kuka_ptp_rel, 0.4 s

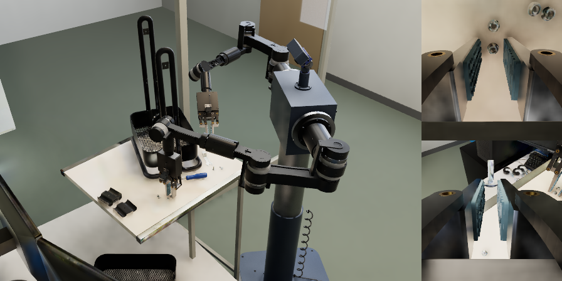R joints 3 33 -104 137 54 -57, 376 -22 187, 1 84 -55, 100 -2 -1, 11. L joints -6 100 -19 87 -94 101, 556 139 21, 1 -1 -100, 77 -64 1, 20. Camera 539 1559 1251, -9 -82 -56, -99 10 0

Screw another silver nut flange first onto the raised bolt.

R: GRIP(0.0)
L: PTP_REL {A1 0.27, A2 -0.10, A3 -0.11, A4 0.13, A5 0.23, A6 0.00}
L: GRIP(22.0)
